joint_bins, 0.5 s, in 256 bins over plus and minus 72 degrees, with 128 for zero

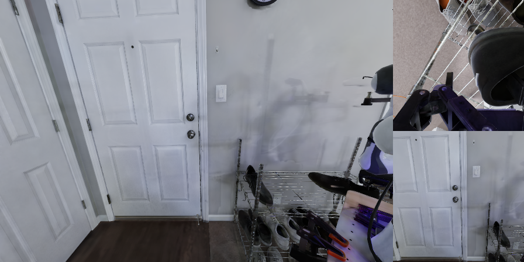R joints -77 49 -11 -119 -27 180 40, 22 -593 -80, -14 -24 -96, 99 -12 -12, 68. Camera 144 553 473, 79 -55 -27, -58 -81 -4

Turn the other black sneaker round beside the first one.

127 130 129 129 128 128 128 199
